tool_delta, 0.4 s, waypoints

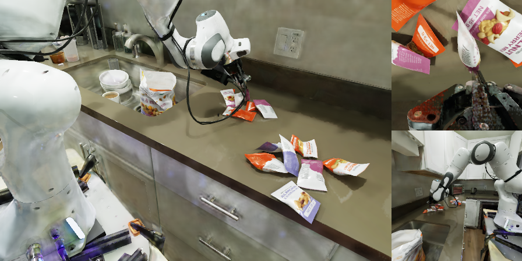R 198 436 917, 48 84 25, -55 7 83, 0. Camera 493, 0 58 82, 100 -1 0

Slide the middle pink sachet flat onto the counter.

R499487506500500498499
